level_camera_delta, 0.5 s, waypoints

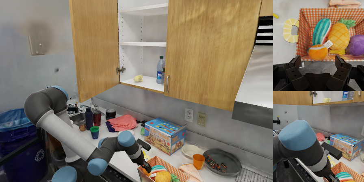R 43 723 829, 34 89 32, 68 1 -74, 74. Camera 873, 0 30 95, 100 0 0

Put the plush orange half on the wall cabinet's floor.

R519551518499499500501
